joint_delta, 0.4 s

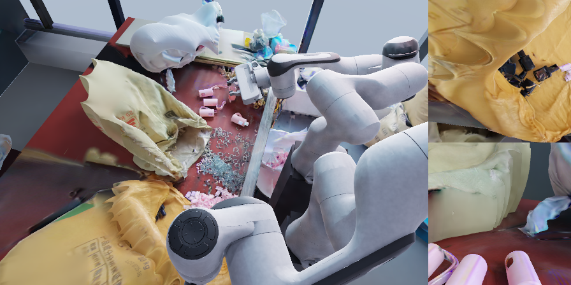R joints -144 89 55 -149 -18 170 -60, 358 -413 60, 91 33 -26, 34 -94 0, 44. L joints 14 -34 21 -152 13 119 69, 298 361 312, 0 -1 -100, 2 -100 1, 78. Camera 248 471 1002, 11 -53 -84, -98 -20 0

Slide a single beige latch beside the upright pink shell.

R474475519470507492516502
